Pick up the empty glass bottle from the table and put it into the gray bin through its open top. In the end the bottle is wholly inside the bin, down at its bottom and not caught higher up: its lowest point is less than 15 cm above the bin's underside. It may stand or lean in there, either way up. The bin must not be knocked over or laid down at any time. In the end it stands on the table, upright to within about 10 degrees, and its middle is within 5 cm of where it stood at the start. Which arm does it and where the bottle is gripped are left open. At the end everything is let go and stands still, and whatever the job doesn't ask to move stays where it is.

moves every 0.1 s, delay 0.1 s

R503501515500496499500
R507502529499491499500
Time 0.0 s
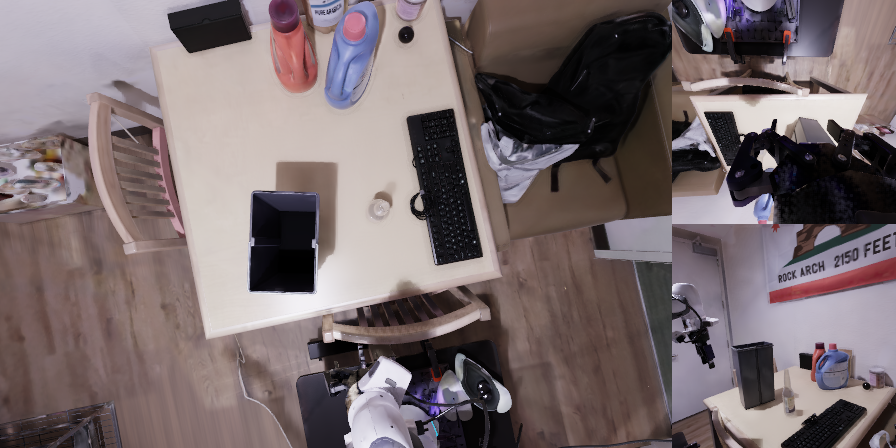C588 R513737184493599514402496479088e567660067

R510503542499487498500
R513503553497485498500
R513503558497484497500
R513503560497484497500
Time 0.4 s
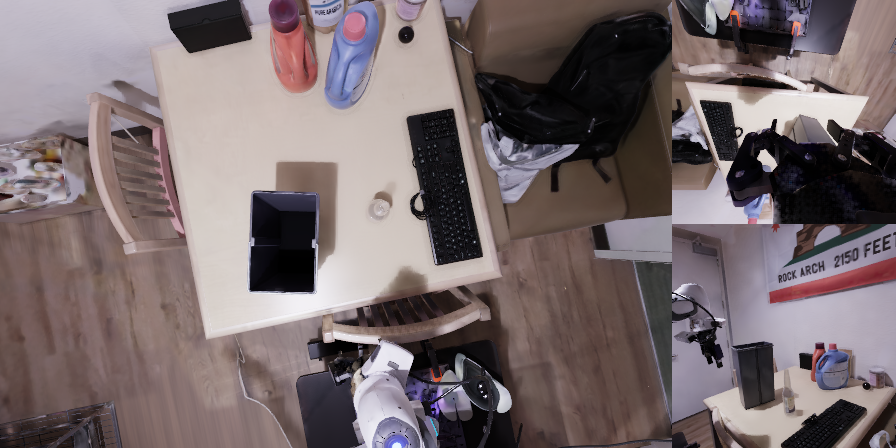C588 R515737193492599513405496469088e566656073

R512503561497484496500
R512502561497484496500
R512502561497484496500
R513502561498483496500
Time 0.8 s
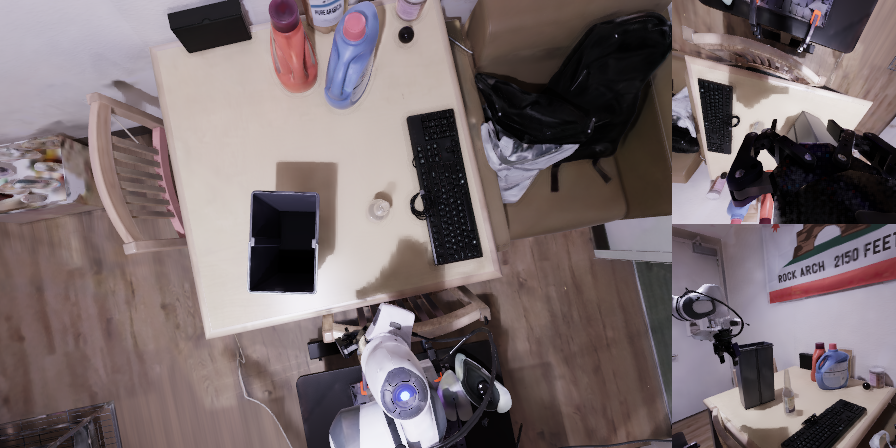C588 R518738207492599510411497455088e562649089

R513502561498483496500
R513502561498483496500
R513502561498483496500
R513502561498483496500
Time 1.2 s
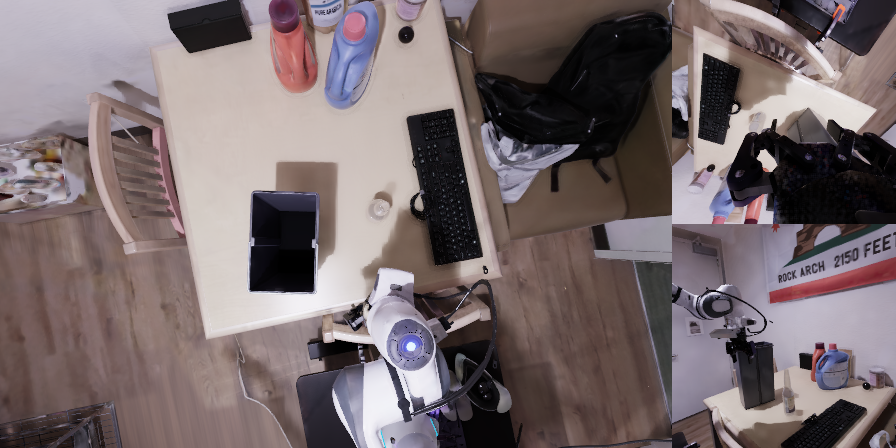C588 R521739221493600507418499442088e558645104

R513502560498484496500
R513502560498484496500
R514502559497483496500
R514501557497483496500
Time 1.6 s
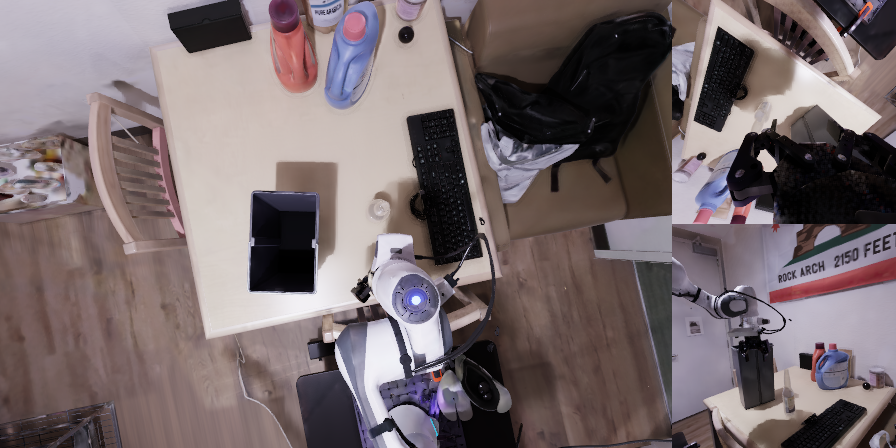C588 R524740236494600506428500431088e554645119

R514503557496483496500
R514504557496483496500
R513505554496484497500
R509504543497488498500
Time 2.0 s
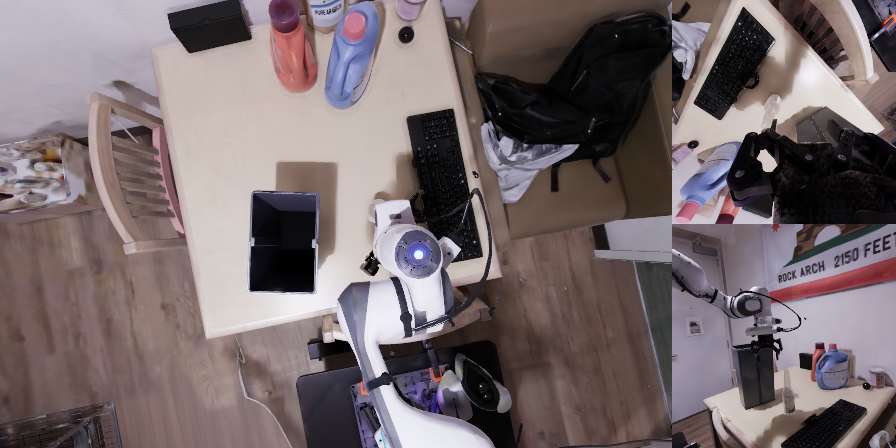C588 R528742251497600504440501420088e550647133

R507504537497490498500
R505503531497491499500
R505502528498491500500
R505502526498492500500
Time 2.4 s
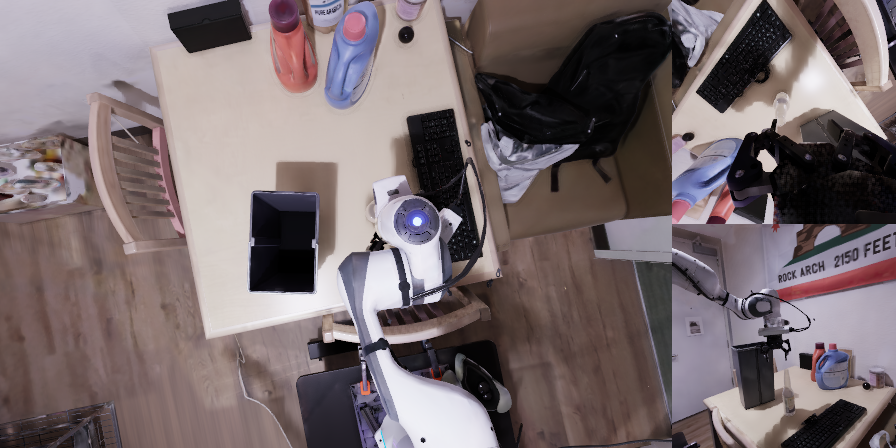C588 R530744260500600502448502415088e548650143

R504502522498494500500
R503501519498495500500
R502500517498495501500
R502500515498495501500
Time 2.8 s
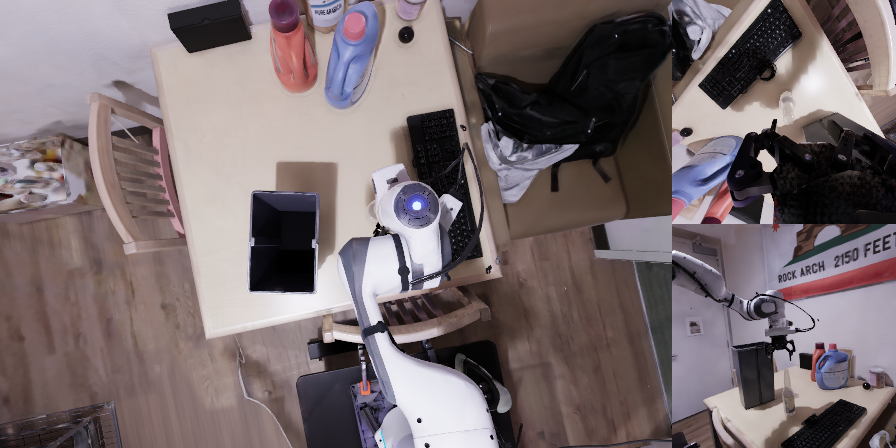C588 R531746265501600502452502412088e547652148

R502500515498496501500
R502500514498496501500
R501499512498497501500
R500498509499498501500
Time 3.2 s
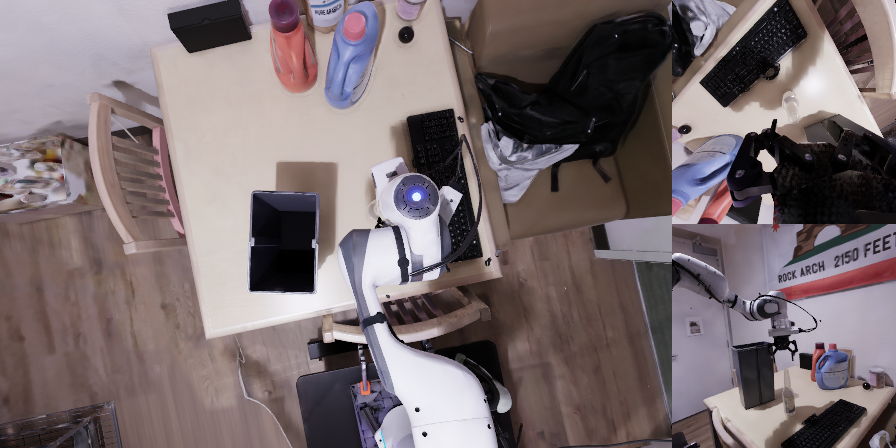C588 R532746268501600501455502411088e546653151

R500497507
R500497505
R500496504
R500496504
R500497504
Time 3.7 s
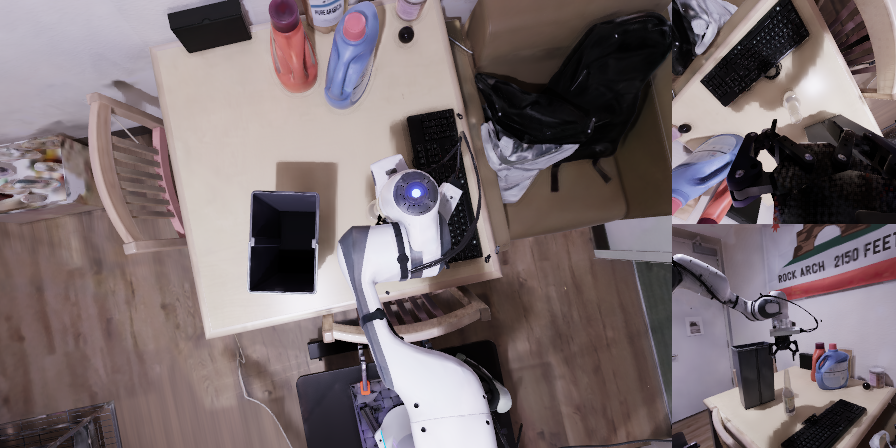C588 R532746269501600501456501410088e546654152

R500499503
hold
hold
hold
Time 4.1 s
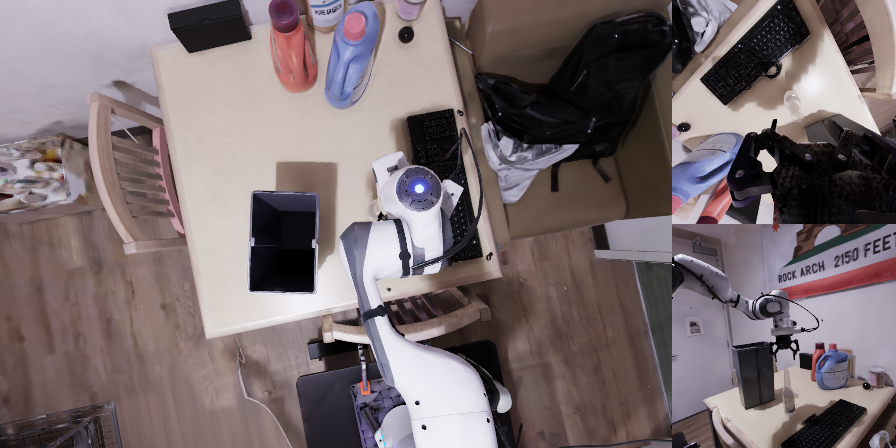C588 R532746270500600500457501410088e546655153

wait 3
R498511500
R497520501
R496527501
R496529502
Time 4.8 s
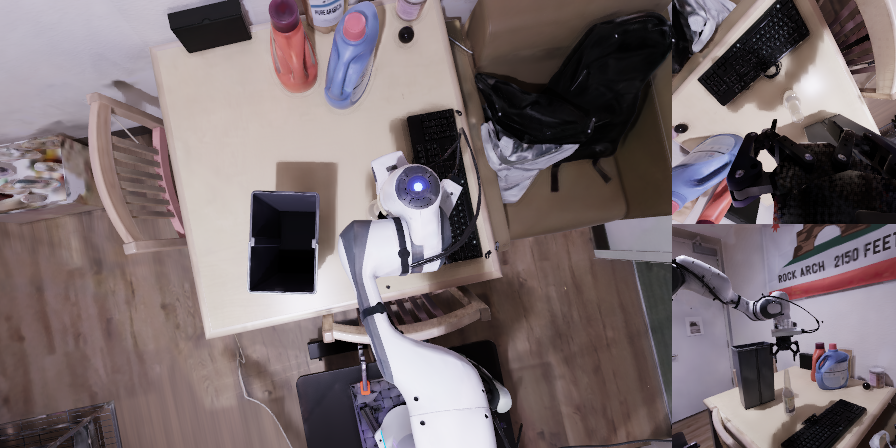C588 R532748270500600499456499410088e545655154

R496527503
R496522502
R496518501
R496515500
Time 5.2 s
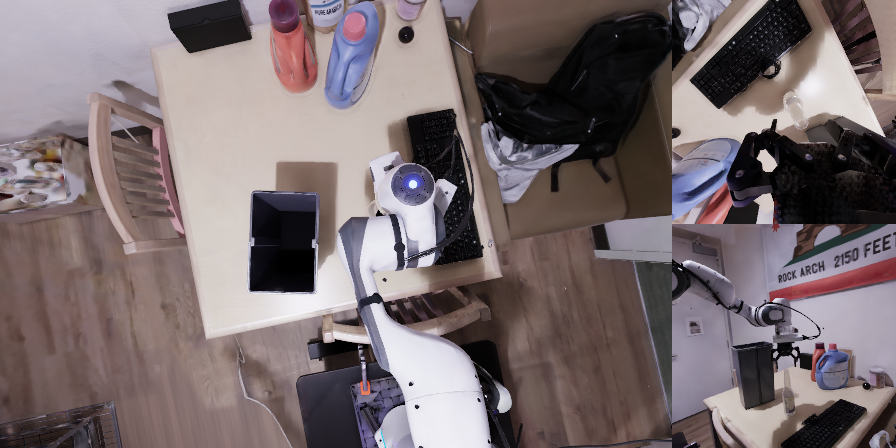C588 R532756271501600498456499410088e544657157

R496513500
R496513499
R496513499
R496511499
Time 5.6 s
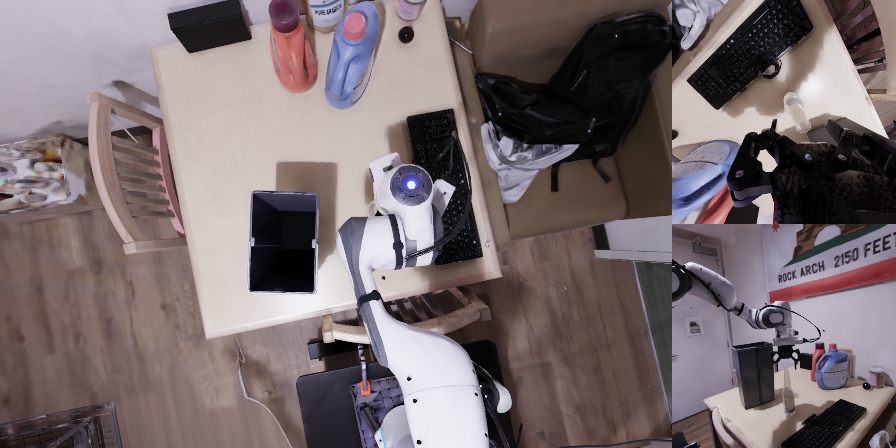C588 R532758271501600498456499410088e544658157

R495508499502499501460
R495506500502499501460
R496504500502499501460
R496503500502500501460
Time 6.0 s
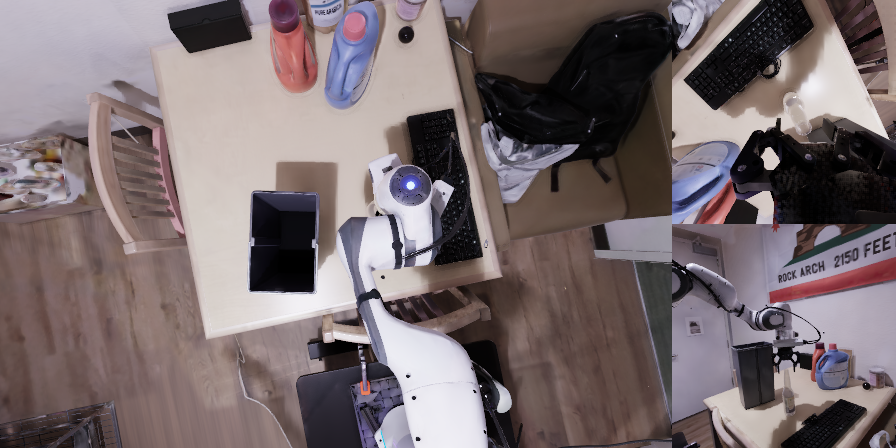C588 R532760271501600498456498410066e544658158

R496503500502500501460
R497503500502500501460
R498502499502500500460
R500501498501500500462
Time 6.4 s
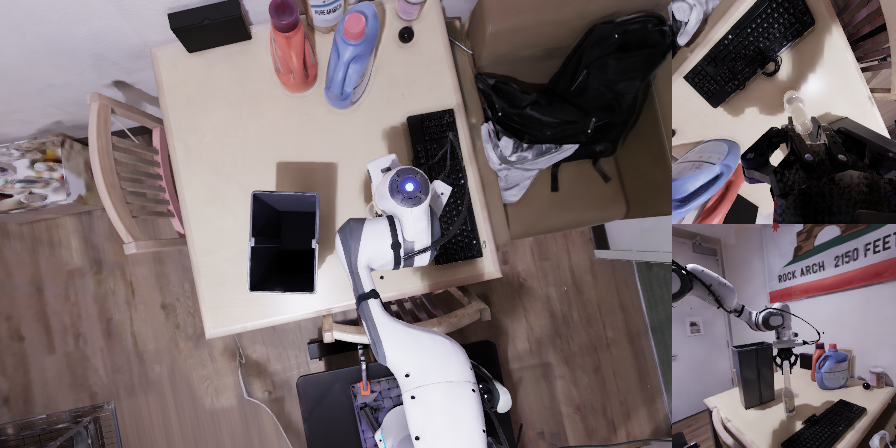C588 R531761271500600499457499410033e544658158

R501499498500500500472
R501499497500500500472
R501499497500500500472
R501499497
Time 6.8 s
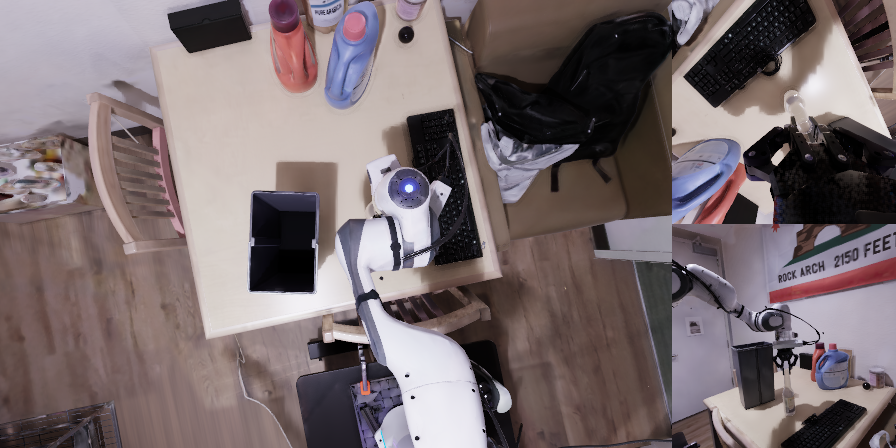C588 R530761271500600500457500410028e544658158

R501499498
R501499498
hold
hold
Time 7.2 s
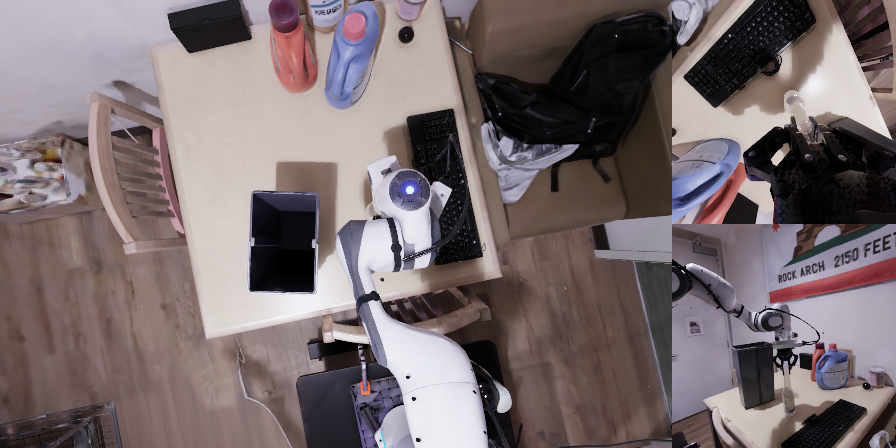C588 R530761271500600500457500410028e544657157

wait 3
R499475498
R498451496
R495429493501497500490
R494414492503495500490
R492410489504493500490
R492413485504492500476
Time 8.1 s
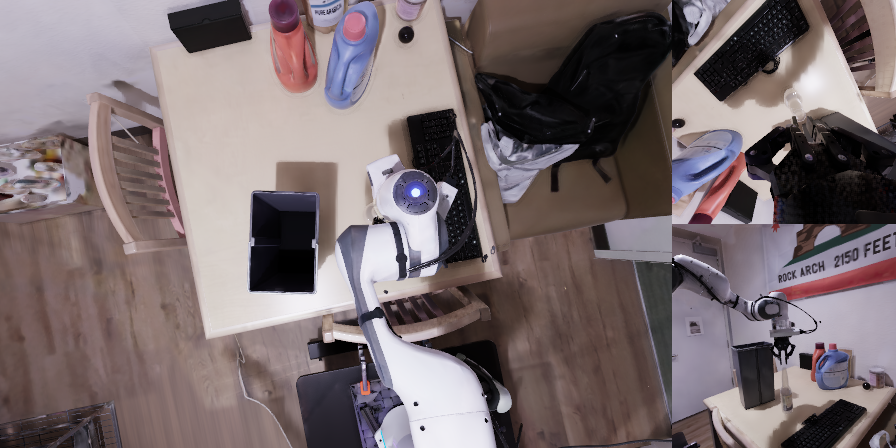C588 R529744268498600502459500409019e546654151

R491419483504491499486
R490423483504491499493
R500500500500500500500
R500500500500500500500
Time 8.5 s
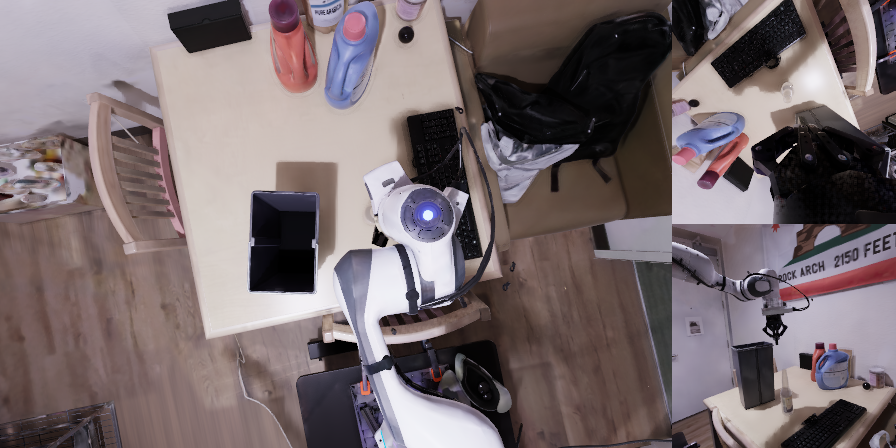C588 R525719263496600507466505406000e548649141

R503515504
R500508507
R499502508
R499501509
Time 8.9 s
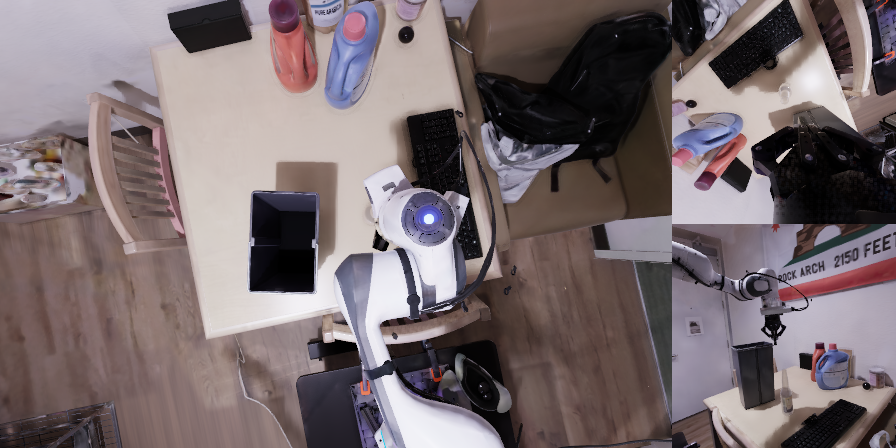C588 R526721261496600505466503406000e549649139

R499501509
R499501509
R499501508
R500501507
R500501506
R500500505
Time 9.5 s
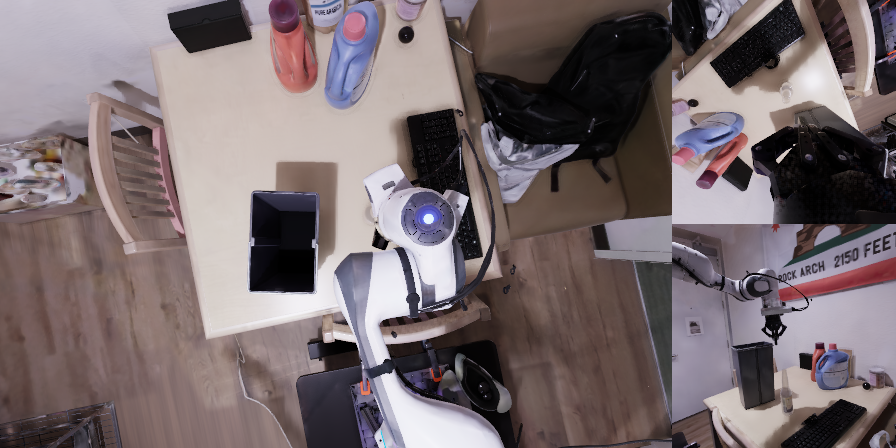C588 R526721262496600506466504406000e548649140

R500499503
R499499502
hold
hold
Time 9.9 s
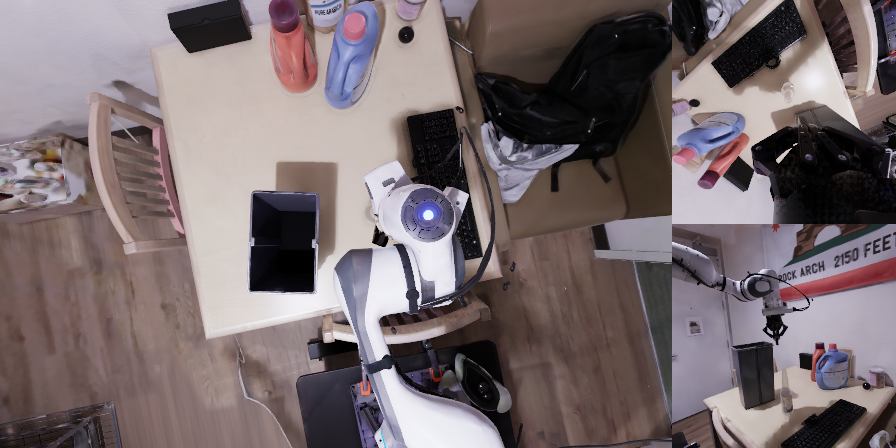C588 R526721264496600506466505406000e548649141

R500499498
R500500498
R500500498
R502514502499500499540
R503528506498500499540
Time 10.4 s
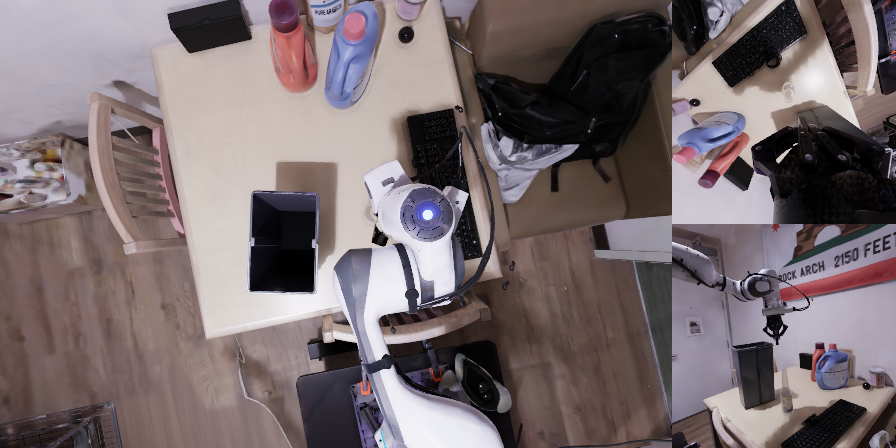C588 R526722264496600506466505406002e548650142

R504534507498500499540
R505542511498500498540
R505543512498500498540
R506540511499500498540
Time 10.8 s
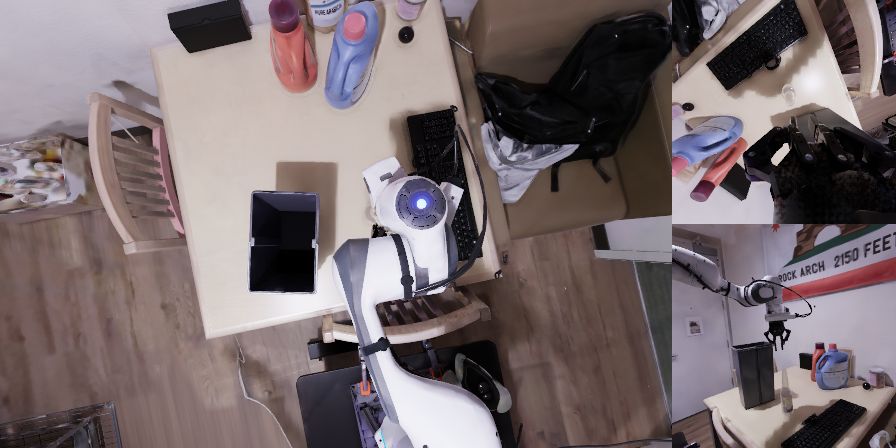C588 R526730266497600503465502406034e547651145

R505528508500499499540
R505523507500499499540
R505518505500499499531
R505517505500499499522
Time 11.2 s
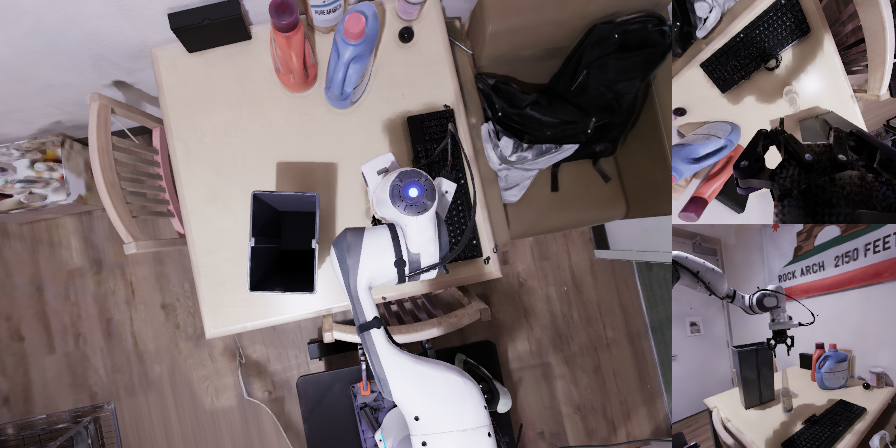C588 R527740268499600501465500406070e546653150

R506516505501499499514
R506514506
R506513505
R505512504
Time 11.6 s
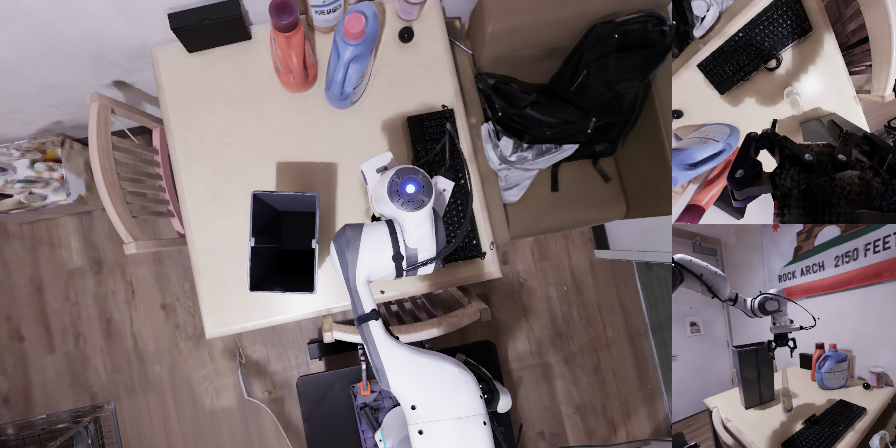C588 R527744270499600500464500407087e545655153

R505511504501498499500
R505511503
R505509503
R505506502
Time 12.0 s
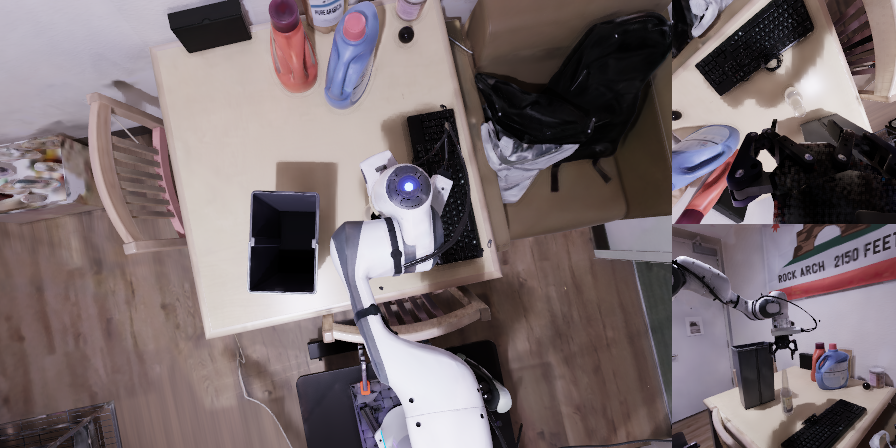C588 R527746270500600500464500407087e545655154

R505504502
R505502501
R505501501
R505501501
R505502500
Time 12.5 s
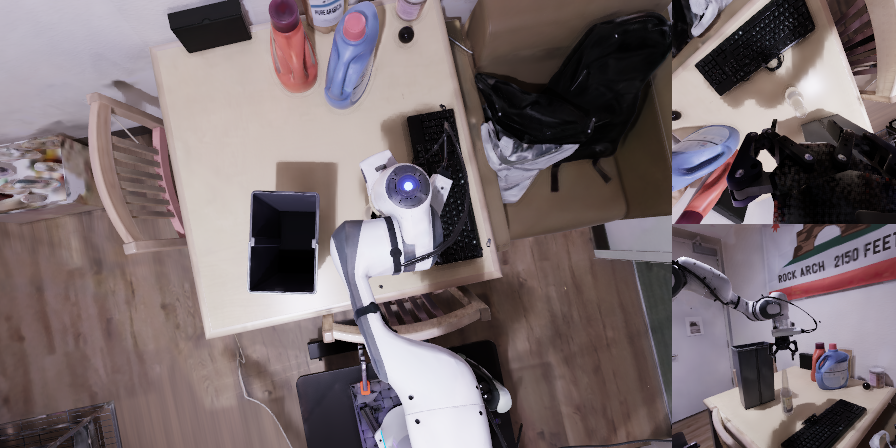C588 R528747271500600500465500407087e545656154

R503502499
R501502498
R499501497
R499499498
